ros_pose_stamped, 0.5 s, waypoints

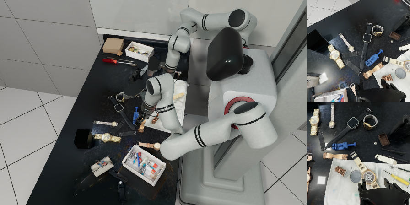R 284 -124 76, 15 8 -99, 7 -100 -7, 56. L 348 75 113, 23 -11 -97, -56 -83 -4, 56. Camera 211 563 966, 10 -57 -82, -98 -17 0
right_pose: {position: {x: 0.2843, y: -0.1242, z: 0.0758}, orientation: {x: -0.996, y: -0.033, z: -0.078, w: 0.037}}
right_gripper: {position: 0.0558}
left_pose: {position: {x: 0.3483, y: 0.0746, z: 0.1131}, orientation: {x: 0.948, y: -0.290, z: 0.126, w: 0.020}}
left_gripper: {position: 0.0564}

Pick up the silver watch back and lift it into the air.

right_pose: {position: {x: 0.2816, y: -0.1416, z: 0.0828}, orientation: {x: -0.934, y: -0.304, z: -0.170, w: 0.079}}
right_gripper: {position: 0.0571}
left_pose: {position: {x: 0.2755, y: -0.0572, z: 0.0465}, orientation: {x: 0.938, y: -0.346, z: -0.001, w: 0.000}}
left_gripper: {position: 0.0557}
